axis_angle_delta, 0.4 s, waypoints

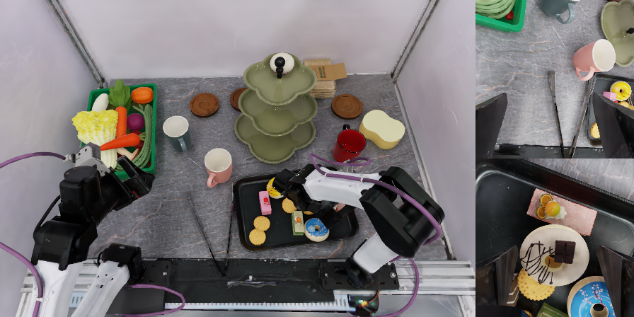R 197 -243 37, 34 -62 -71, -86 -51 3, 89. L 176 267 230, 83 -8 -55, 22 -87 45, 92. Camera -167 -26 940, 50 5 -86, 2 -100 -5

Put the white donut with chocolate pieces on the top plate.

right position: 0.5 0.4 -0.4; rotation: 0.75 -0.66 -0.07 1.2
left position: 0.0 0.0 0.0; rotation: 0.34 -0.94 0.03 0.1
